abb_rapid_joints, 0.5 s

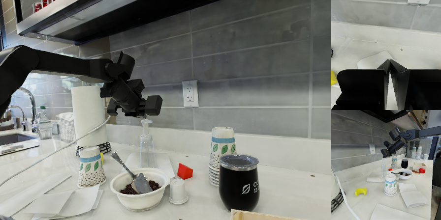R joints 21 115 112 -33 0 0, 532 209 202, 75 30 -58, 37 -93 0, 0. Camera 123 -326 284, 69 72 -10, 72 -70 -6
MoveAbsJ [21.4,114.5,112.2,-33.4,-0.5,-0.3], vmax, fine, tool0;
g_MoveTo 0.0;

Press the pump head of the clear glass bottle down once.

MoveAbsJ [21.3,114.8,110.5,-32.4,-0.5,-0.3], vmax, fine, tool0;
